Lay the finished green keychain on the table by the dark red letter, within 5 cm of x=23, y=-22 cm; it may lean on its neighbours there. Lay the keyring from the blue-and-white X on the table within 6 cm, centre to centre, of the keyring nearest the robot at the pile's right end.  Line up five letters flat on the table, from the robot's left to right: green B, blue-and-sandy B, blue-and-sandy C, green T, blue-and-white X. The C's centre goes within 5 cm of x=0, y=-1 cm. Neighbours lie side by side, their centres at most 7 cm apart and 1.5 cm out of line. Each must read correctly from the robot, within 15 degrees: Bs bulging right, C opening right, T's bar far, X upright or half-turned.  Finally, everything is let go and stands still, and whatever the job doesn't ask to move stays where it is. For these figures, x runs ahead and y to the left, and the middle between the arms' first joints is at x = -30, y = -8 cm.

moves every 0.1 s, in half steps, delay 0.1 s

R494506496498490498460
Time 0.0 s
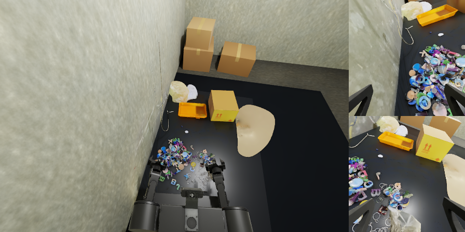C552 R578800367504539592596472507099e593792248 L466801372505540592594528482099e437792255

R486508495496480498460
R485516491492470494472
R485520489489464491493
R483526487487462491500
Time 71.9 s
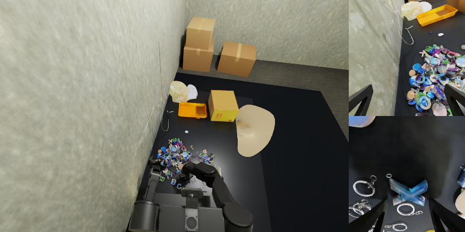C552 R528869357507600504448500585059e558758329 L466801372505540592594528482099e437792255

hold
hold
hold
hold
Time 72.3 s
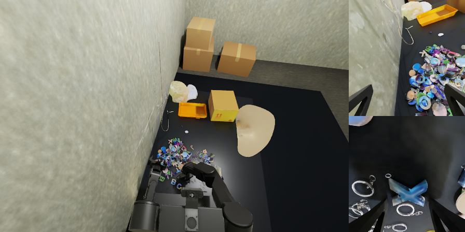C552 R529869358507600504448500585059e557758329 L466801372505540592594528482099e437792255

R500504498
R500506498
R502504500
hold
R502500502502500500474
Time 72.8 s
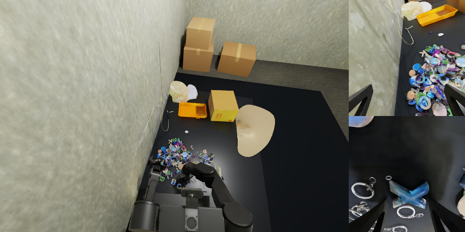C552 R528870357507600504448500585059e556758329 L466801372505540592594528482099e437792255

R502500502502500500474
R502500500500500500486
R504500500500500500490
R504502500500500500490
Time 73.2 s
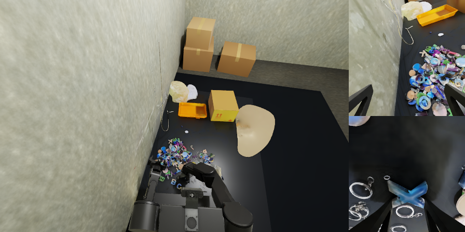C552 R528870358507600505448500585044e557758329 L466801372505540592594528482099e437792255

R504502500500500500490
R507490510
R511478519502500498490
R507468524
R511464519
R505456514
R496454504500502504490
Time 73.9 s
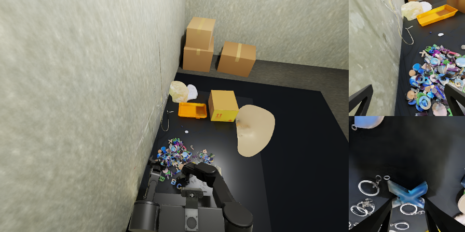C552 R530866357510599505447501585044e560757329 L466801372505540592594528482099e437792255

R490470499498500506490
R492482506
R501486516
R505486518
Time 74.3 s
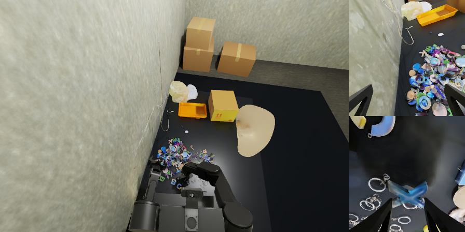C552 R528864354508600504446501584044e564756330 L466801372505540592594528482099e437792255

R505486518
R505488518
R507490518
R507492512
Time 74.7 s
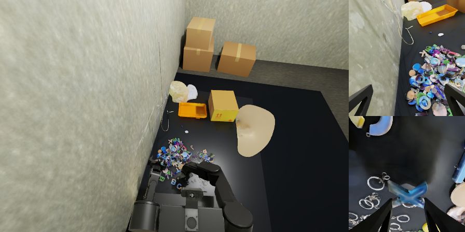C552 R528863356507600504446501584044e565756331 L466801372505540592594528482099e437792255

R502496504
R500500500
hold
hold
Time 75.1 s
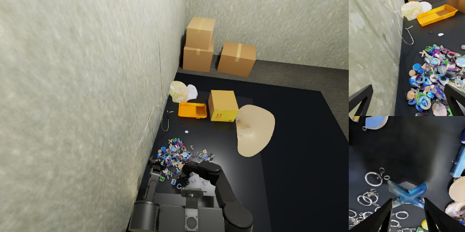C552 R529862357508600504447500585044e566755331 L466801372505540592594528482099e437792255

R505500484500510500490
R512500469500520500490
R523506447498528502490
R528512430496532502490
R521520409492532504490
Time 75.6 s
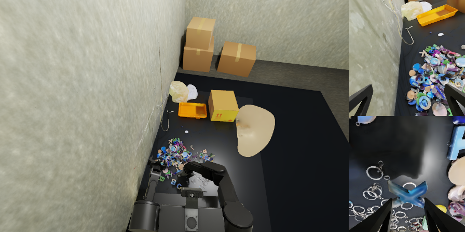C552 R533859356510599507462497592044e575756329 L466801372505540592594528482099e437792255

R515518407492532504490
R514510417494532504490
R516508421496532504490
R509510441496518504490
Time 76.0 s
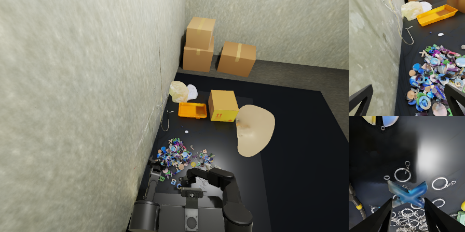C552 R537860344510599504486498599044e588763322 L466801372505540592594528482099e437792255

R505518444494514504490
R503518454496518502490
R509522445494520502490
R515524447494514500490
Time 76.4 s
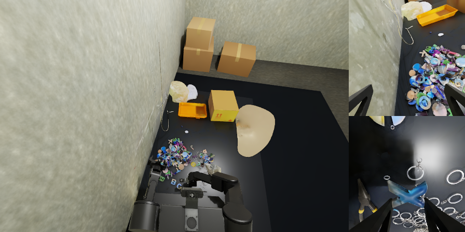C552 R539861338509600503499497600044e593766316 L466801372505540592594528482099e437792255

R508524462496506500490
R501524474498504500490
R499526478
R499528476
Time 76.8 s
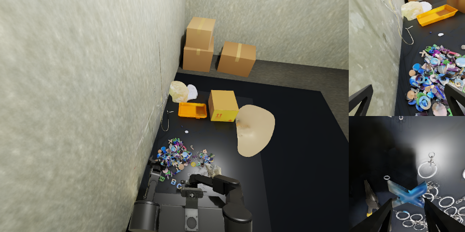C552 R541864334508600501505498600044e595768313 L466801372505540592594528482099e437792255

R501530480
R499530482
R493528480
R487522477
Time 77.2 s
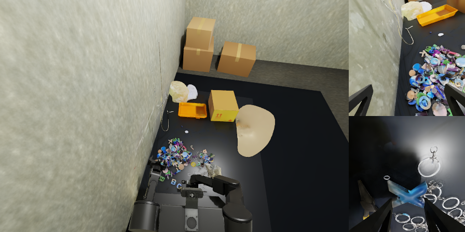C552 R543867335508600501507498600044e595769313 L466801372505540592594528482099e437792255

R485518475
R487516477
R487516477
R487510481
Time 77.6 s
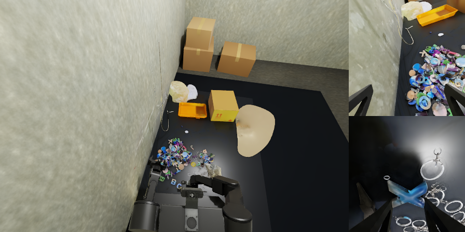C552 R542868333509600501506499600044e594770312 L466801372505540592594528482099e437792255

R496504492
hold
hold
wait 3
R502498502500500500514 L508506502494506504460
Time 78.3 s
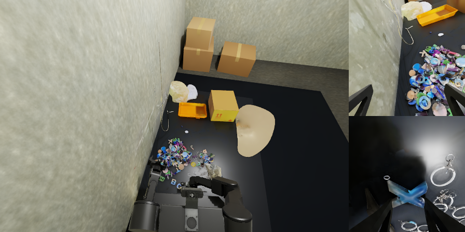C552 R541869331509600500506500600044e593771312 L466801372505540592594528482099e437792256

R506496502500500500509 L514510503489512511460
R506486504500502500506 L522514505483518517474
R506476506 L523514511481522521495
R505464516502502502500 L525520511479524521500
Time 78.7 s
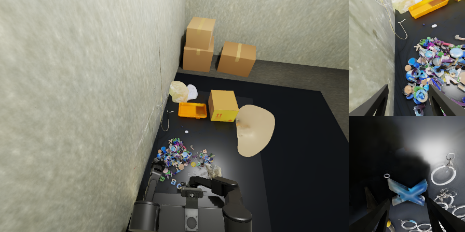C552 R541869331510600500505500600053e594771312 L470804371510550586590533471057e435791259

R511456525504502502500 L524526507477524519500
R531444522 L520526503479522519500
R543428526 L516524503483520517500
R546426530 L512520503485516513500
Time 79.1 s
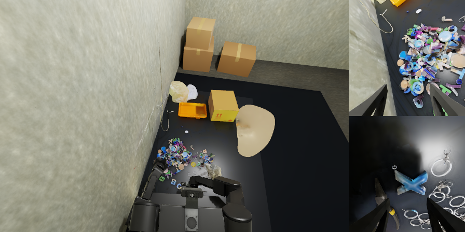C552 R542862331510599499505500600053e598769311 L475809371516564575579538451058e430789267

R558444529 L510522501485516513500
R563460525 L512522501485518515500
R573468524 L510524501485516515500
R582468530500504500500 L510524499485516515500
